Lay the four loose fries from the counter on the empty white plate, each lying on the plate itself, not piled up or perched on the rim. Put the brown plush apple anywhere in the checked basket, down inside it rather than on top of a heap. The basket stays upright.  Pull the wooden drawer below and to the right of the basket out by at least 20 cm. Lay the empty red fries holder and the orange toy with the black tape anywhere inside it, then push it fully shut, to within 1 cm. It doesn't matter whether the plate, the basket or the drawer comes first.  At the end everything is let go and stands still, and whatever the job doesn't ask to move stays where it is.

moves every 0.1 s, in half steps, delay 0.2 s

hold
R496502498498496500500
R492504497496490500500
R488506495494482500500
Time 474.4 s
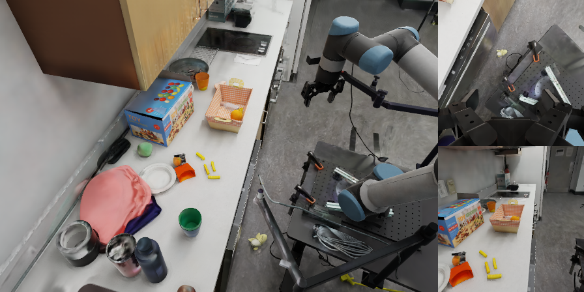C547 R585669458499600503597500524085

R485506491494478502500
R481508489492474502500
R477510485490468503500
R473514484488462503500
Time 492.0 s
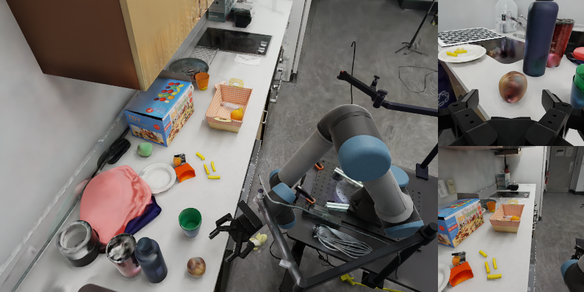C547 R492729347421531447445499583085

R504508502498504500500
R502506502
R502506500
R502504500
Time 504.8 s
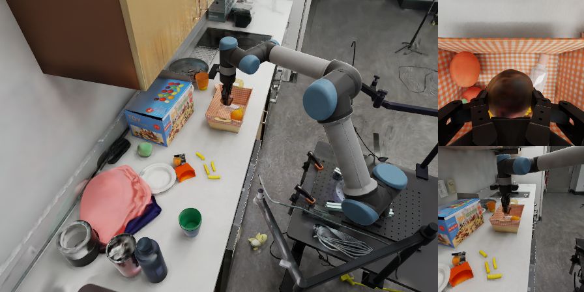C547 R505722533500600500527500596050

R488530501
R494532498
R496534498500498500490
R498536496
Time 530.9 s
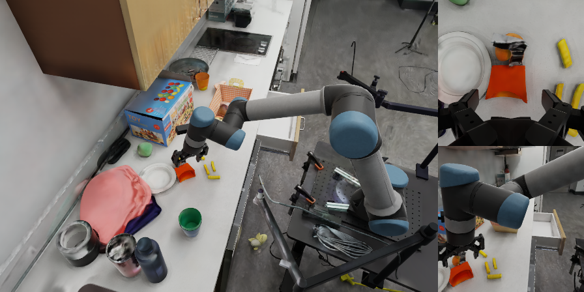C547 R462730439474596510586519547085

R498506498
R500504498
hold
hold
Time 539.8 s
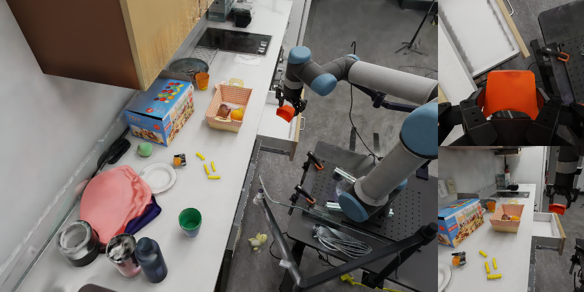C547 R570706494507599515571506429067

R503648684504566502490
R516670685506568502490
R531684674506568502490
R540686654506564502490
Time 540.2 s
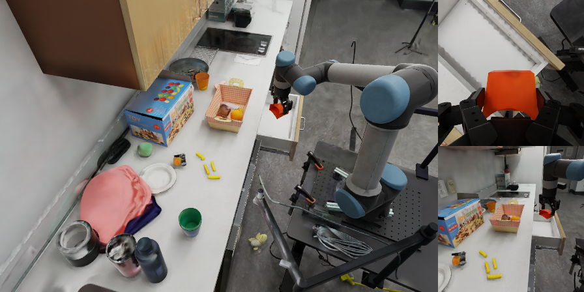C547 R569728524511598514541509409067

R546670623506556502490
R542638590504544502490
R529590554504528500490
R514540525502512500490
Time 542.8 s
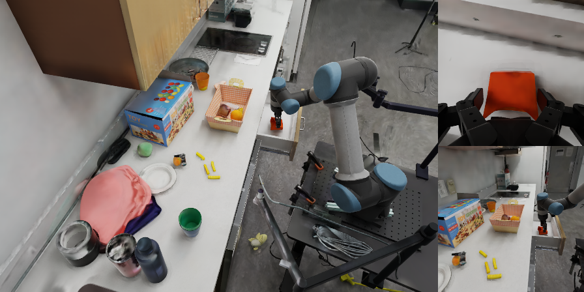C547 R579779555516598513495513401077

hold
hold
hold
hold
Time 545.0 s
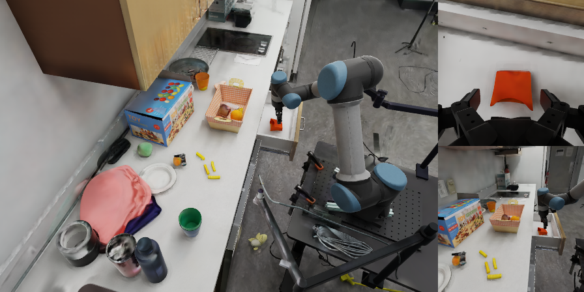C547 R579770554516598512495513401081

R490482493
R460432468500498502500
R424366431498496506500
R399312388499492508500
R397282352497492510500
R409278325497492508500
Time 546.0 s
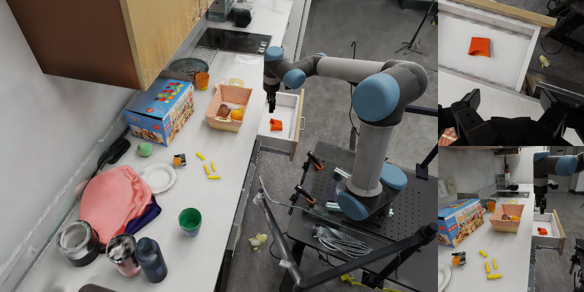C547 R556721520509599511501511401081

R497490488
hold
hold
hold
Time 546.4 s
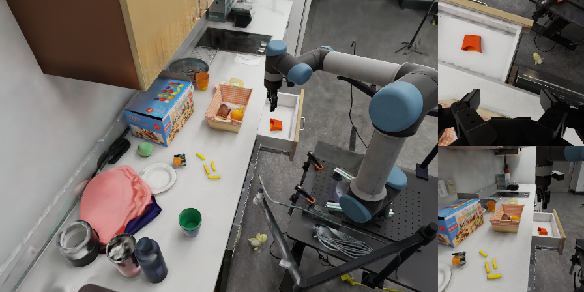C547 R553708507507599510502510401081

R488502499
R458500501498498502500
R410498500
R361500495496496504500
R320506479496496504500
R289514459494494504500
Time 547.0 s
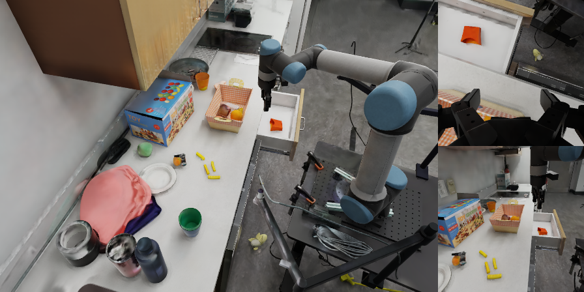C547 R543708507505599510503510401081

R269524434494494504500
R260538407492492502500
R264550380492492502500
R277560360492494502500
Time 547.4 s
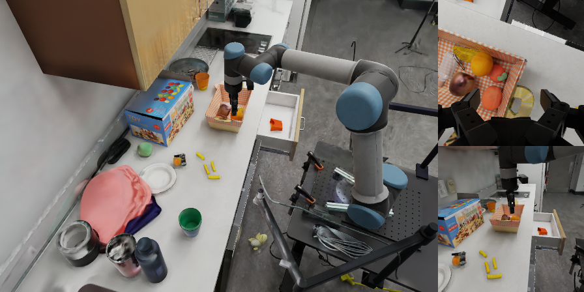C547 R505710499502600507506507400081

R302566346492494502500
R334568344494494500500
R369562356494494498500
R405552384
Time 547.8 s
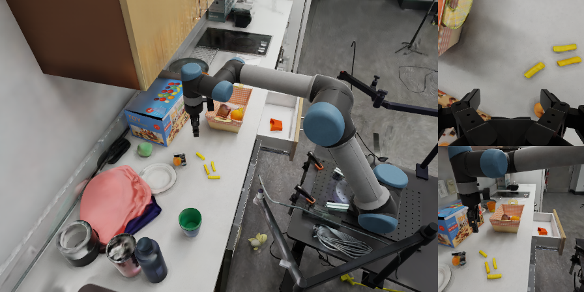C547 R470718478500600503510503401081

R443536425
R476520465
R496510492
R502506500
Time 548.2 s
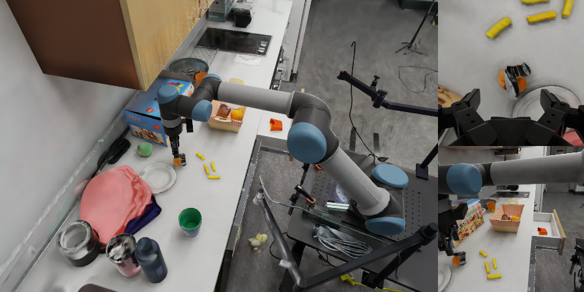C547 R449727455500600501513501401081

R502506500
R502506500
R502506500
R502504500
R500504500
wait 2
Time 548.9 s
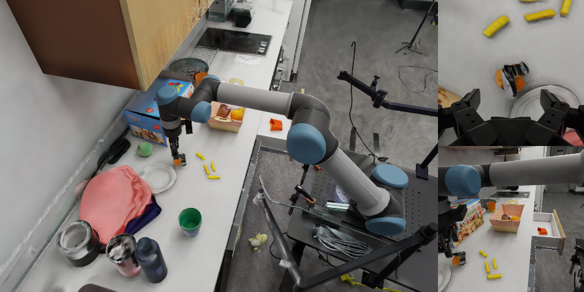C547 R449728454500600500513500401081

hold
hold
R502510500498496500500
R502522502498492500500
R502530502500490500500
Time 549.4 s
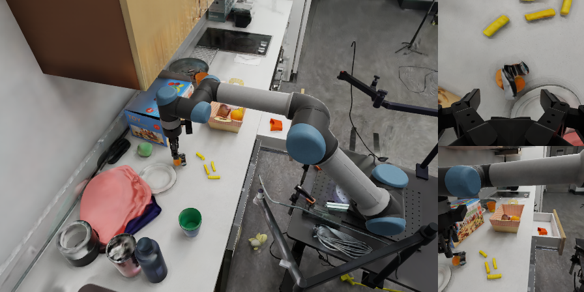C547 R449728454500600500513500401081

R500528502500490500500
R500530502500490500500
R500530500500490500500
R500532500500492500500
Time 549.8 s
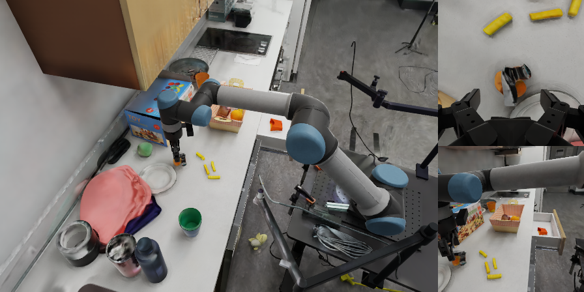C547 R450733454500600500518500402081

R500532500
R500534500
R500534502
R500532502
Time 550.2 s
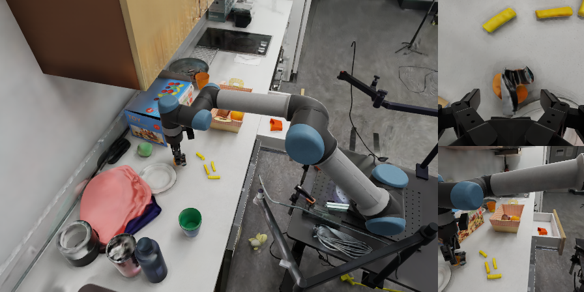C547 R450738454500600499523499403081

R500528502
R500522500
R500516500
R500510502
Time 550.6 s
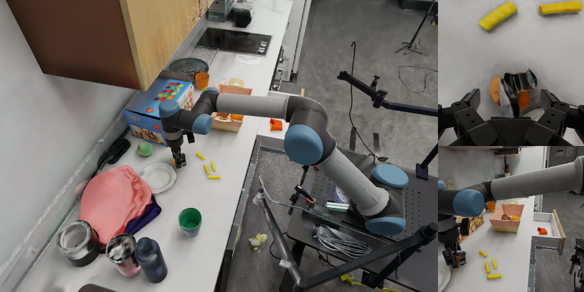C547 R449743454500600499523499403081

R500506502
R500504500
R500504500
R500502500500500500460
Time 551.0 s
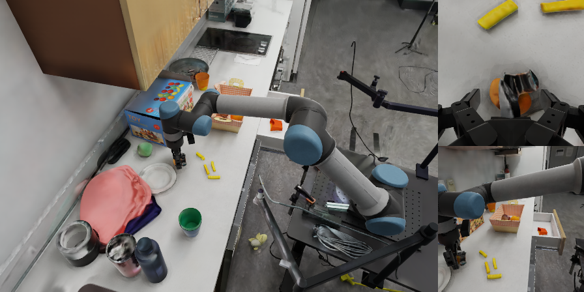C547 R449744454500600499523499403081

R500502500500500500460
R500502500500500500460
R500502500500500500460
R500500500500500500460
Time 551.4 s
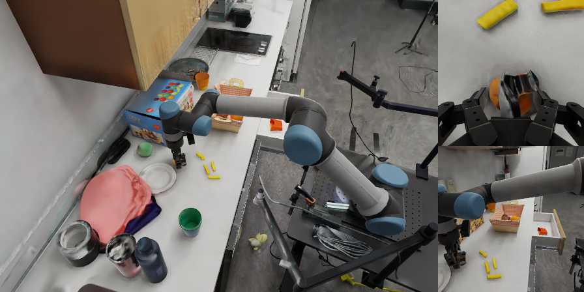C547 R449745454500600499523499403055

R500500500500500500460
R500500500500500500460
R500500500500500500460
hold
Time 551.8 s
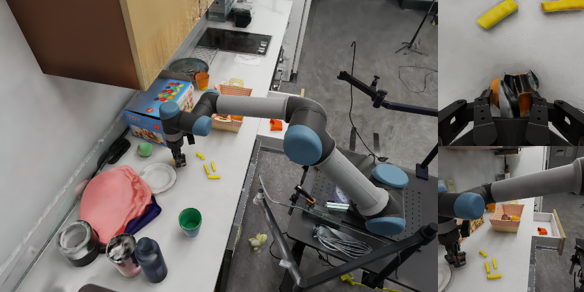C547 R449745454500600499523499403042

hold
R500488500
R500476500
R500466500
R500460500
R498456500
R498452502
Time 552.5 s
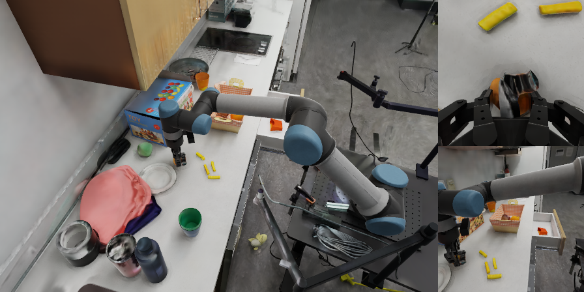C547 R450743454501600499523499403042

R498450502
R498450500
R498462500
R498474500
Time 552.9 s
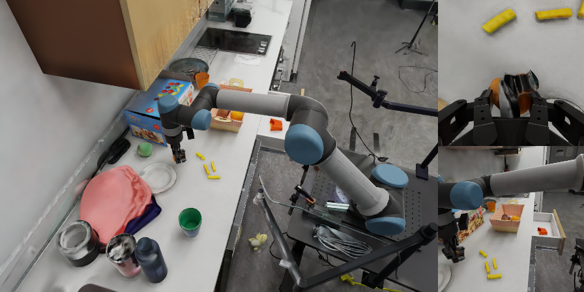C547 R450738454501600499523499403042

R498482500
R498484500
R498484500
R500490500
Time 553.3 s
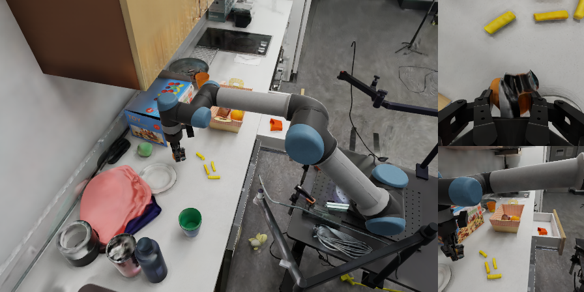C547 R450735454501600499523499403042

R500494500
R500496500
hold
hold
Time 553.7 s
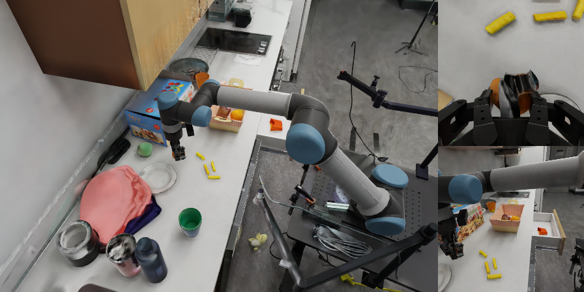C547 R450733454500600499523499403042

R507492510
R530474534500496500490
R568448568500494500490
R612422597500490500490
R649406615500488500490
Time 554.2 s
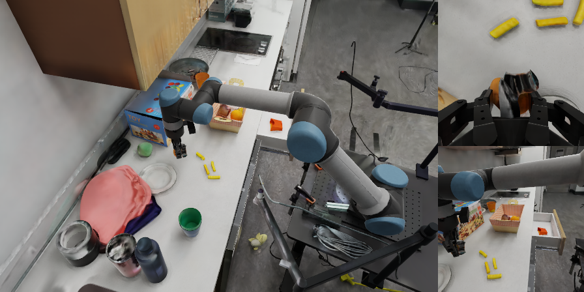C547 R453730458500600499524499403042

R686400619500484500490
R715402611500484500490
R738410593500482500490
R749422569500482500490
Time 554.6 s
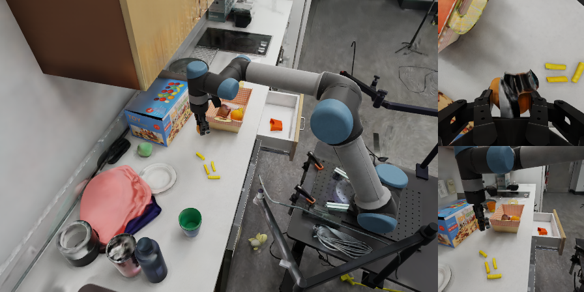C547 R480714477500600499532499405042

R749444541500482500490
R739462515500484500490
R718482494500484500490
R689496480500486500490
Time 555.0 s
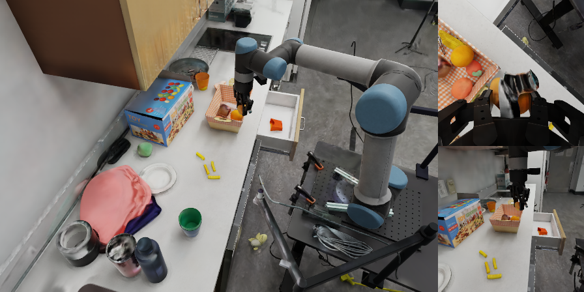C547 R519701488500600499541499409042

R653508472500488500490
R613512473500492500490
R569512482500494500490
R532508492
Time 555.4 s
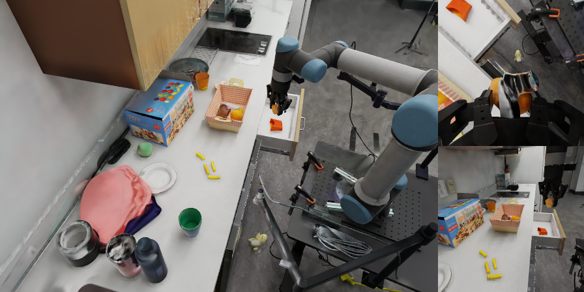C547 R557699485500600499549499413042

R508506500
R500504502
R500504502
R500504502
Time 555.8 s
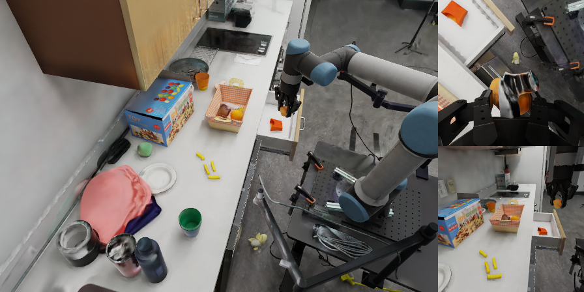C547 R564699483500600500551500414042

R500504502
R500504502
hold
R499512512
R494538538500496500490
R489580579500492500490
R487622613500488500490
R494658637500486500490
R507684642500484500490
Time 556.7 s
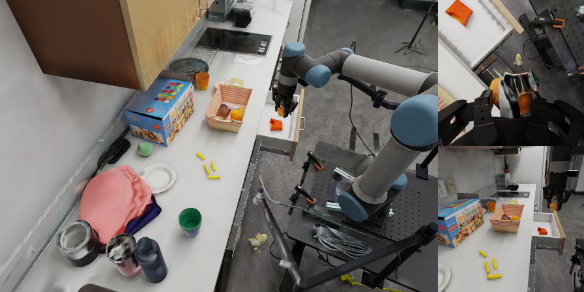C547 R562708493500600500554500416042

R523702637500482500490
R534706620500484498490
R542696598498484498490
R545672573498486500490
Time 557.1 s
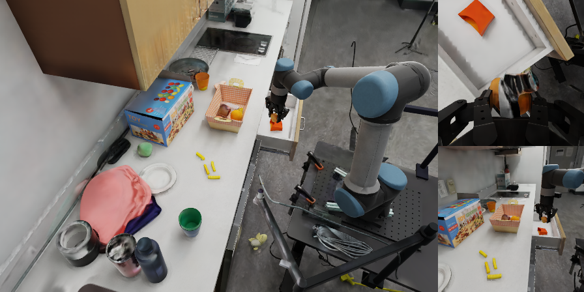C547 R564741518500600500562501421042

R539636550498488500490
R526588526500494500490
R513542509
R504512502
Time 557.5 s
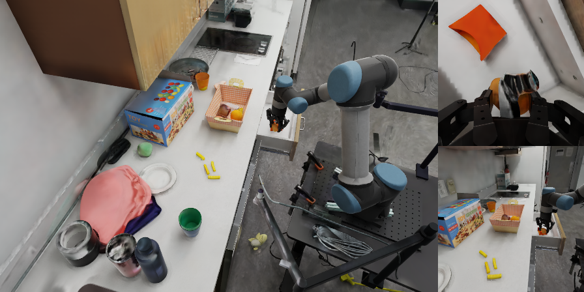C547 R571770531500600500568500427042

hold
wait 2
R500512498
R500522498
R500530498
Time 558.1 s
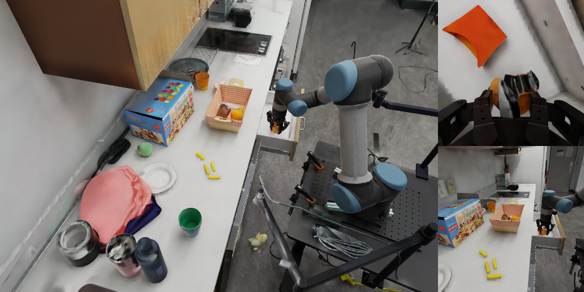C547 R572773532500600500568500427042

R500530498
R500530498
R500530498
R500530498
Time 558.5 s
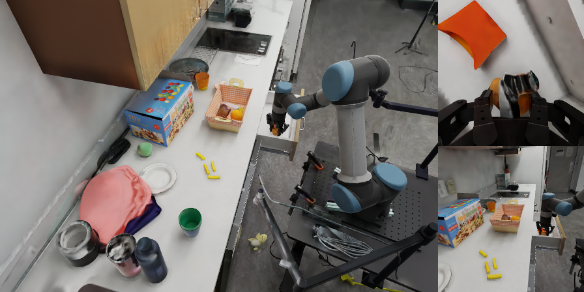C547 R572777532500600500568500427042

R500528498
R500522498
R500516498
R500508498
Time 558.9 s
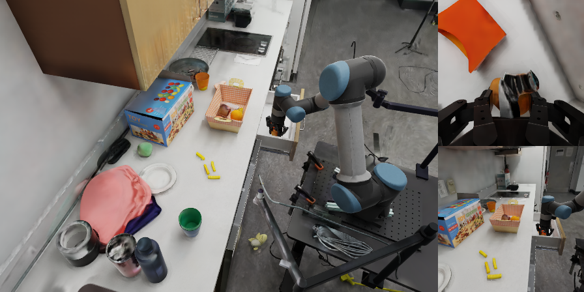C547 R572782532500600500568500427042

R500506498
R500504498500500500514
R500504498500500500514
R500502498500500500514
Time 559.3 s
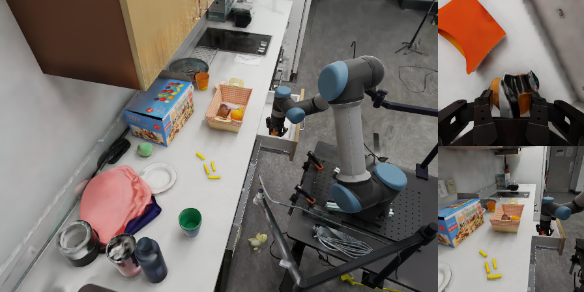C547 R572784532500600500568500427042

R500502498500500500508
hold
hold
hold
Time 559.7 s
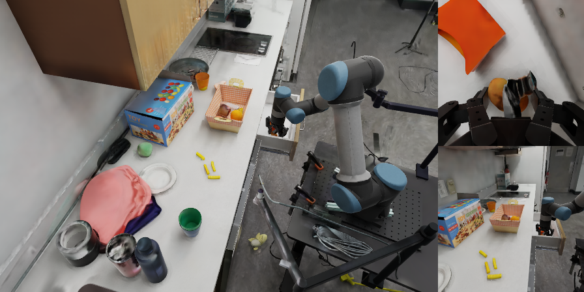C547 R572784532500600500568500427056

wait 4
R500488500
R500476500
R500466500
R500462502
R498460504
R498460504
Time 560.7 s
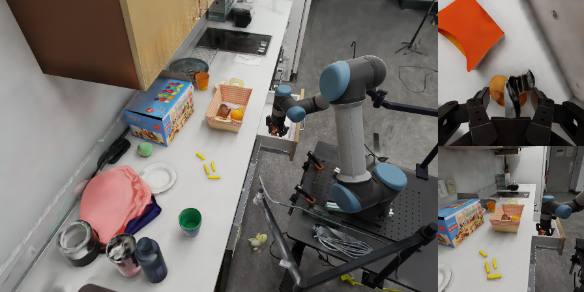C547 R572781531500600500568499427056

R498460504
R498458504
R498470506
R498482506
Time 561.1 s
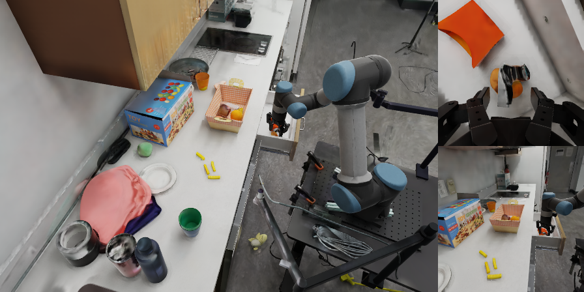C547 R572775531500600499568499427056

R498490504
R498492504
R498492504
R500494504
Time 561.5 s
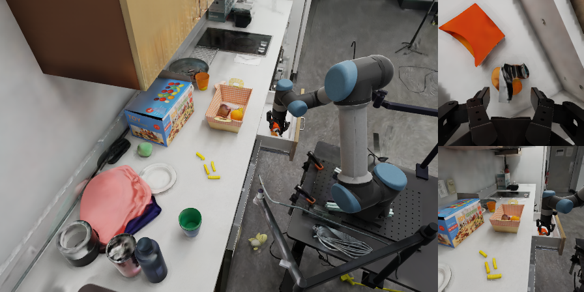C547 R572773531500600500568499427056

R500496502
hold
hold
hold
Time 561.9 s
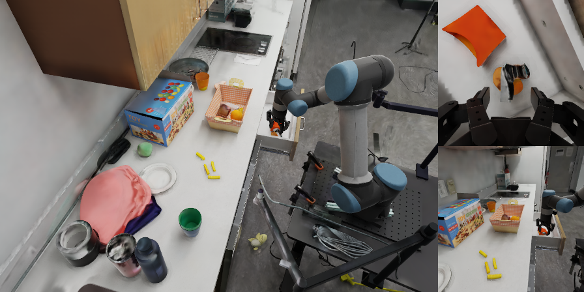C547 R572772532500600500569500427056

R500498500500498500500
R504492500500492500500
R508484500500482500500
R512478499502472500500
R514474495504464500500
R518468493504456498500
R522464493504450498500
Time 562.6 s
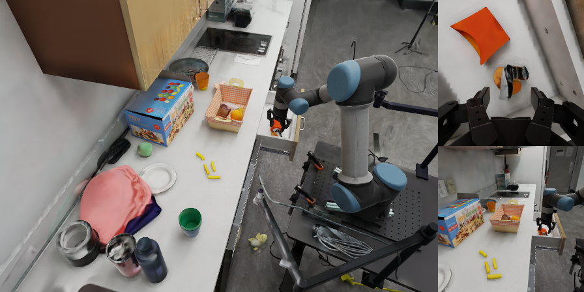C547 R573769532500600501577501436056

R526462492504446496500
R525462490504446496500
R525460488504444496500
R525462488504444496500
